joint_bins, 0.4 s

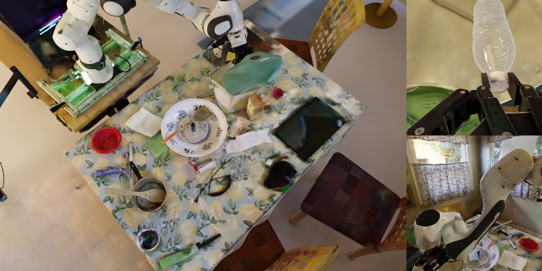R joints 27 34 14 -97 -45 144 70, 614 440 255, 45 -1 -89, -1 100 -2, 27. Camera 1058 -374 1369, -29 33 -90, 75 66 0

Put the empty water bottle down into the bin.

131 136 124 130 122 133 134 0
